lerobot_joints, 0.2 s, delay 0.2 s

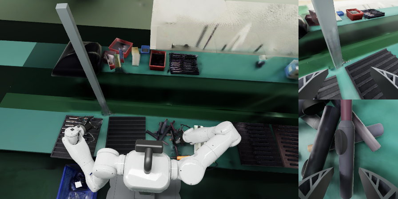R joints 15 -41 -75 -109 103 9 -14, 320 -261 40, 22 14 -97, 55 -84 0, 45. L joints 103 -74 -140 -112 15 37 -82, 363 412 235, 76 -31 -57, -37 -93 1, 90. Camera -154 2 1423, 52 2 -85, 7 -100 2
{"right_j1.pos": 15.0, "right_j2.pos": -41.2, "right_j3.pos": -75.1, "right_j4.pos": -109.5, "right_j5.pos": 103.4, "right_j6.pos": 9.3, "right_j7.pos": -14.4, "right_grip.pos": 50, "left_j1.pos": 102.8, "left_j2.pos": -73.8, "left_j3.pos": -140.5, "left_j4.pos": -112.3, "left_j5.pos": 14.9, "left_j6.pos": 36.6, "left_j7.pos": -81.7, "left_grip.pos": 100}

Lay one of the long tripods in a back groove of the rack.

{"right_j1.pos": 12.1, "right_j2.pos": -42.6, "right_j3.pos": -73.8, "right_j4.pos": -107.3, "right_j5.pos": 103.5, "right_j6.pos": 8.4, "right_j7.pos": -14.1, "right_grip.pos": 1, "left_j1.pos": 102.8, "left_j2.pos": -73.8, "left_j3.pos": -140.5, "left_j4.pos": -112.3, "left_j5.pos": 14.9, "left_j6.pos": 36.6, "left_j7.pos": -81.7, "left_grip.pos": 100}
